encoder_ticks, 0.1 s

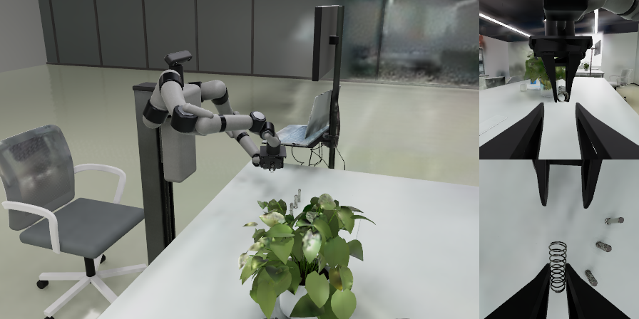R joints -60 44 -62 -110 5 29 -70, 422 -41 180, -12 32 -94, 95 32 -1, 16. L joints -6 51 -41 -102 49 -42 -47, 403 34 182, 26 -91 33, -96 -28 0, 33. Camera 851 -1664 828, -31 89 -34, 94 33 0
1362,2553,1341,801,2105,2380,1247,16,1984,2627,1578,886,2609,1573,1508,33

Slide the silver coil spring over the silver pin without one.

1357,2544,1343,794,2114,2405,1252,11,1996,2604,1584,899,2616,1556,1495,34
